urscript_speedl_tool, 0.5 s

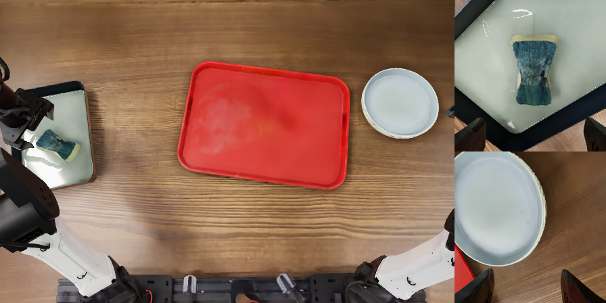R 495 755 316, -13 93 34, 75 32 -58, 48. L -409 775 297, 1 100 -1, 43 1 90, 69. Camera 896, 0 95 31, 100 0 0

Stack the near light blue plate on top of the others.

halt
